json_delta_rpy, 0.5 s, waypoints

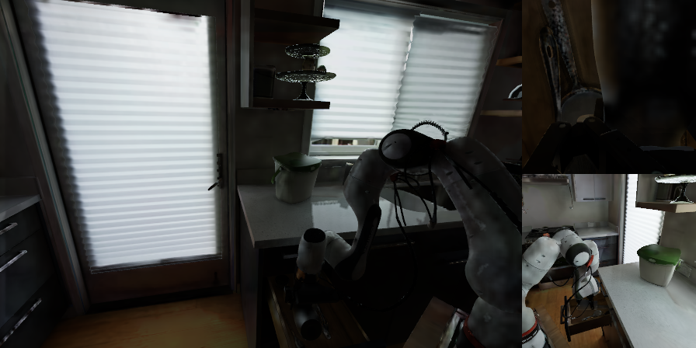R 458 99 -253, 10 -3 -100, 51 86 3, 73. Camera 57 620 475, 76 -58 -29, -60 -80 3

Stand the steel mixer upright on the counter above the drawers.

{"arm": {"position": {"x": -30.5, "y": 12.3, "z": 71.9}, "rotation": {"roll": 6.1, "pitch": 7.6, "yaw": 1.0}, "grip": 0.37}}
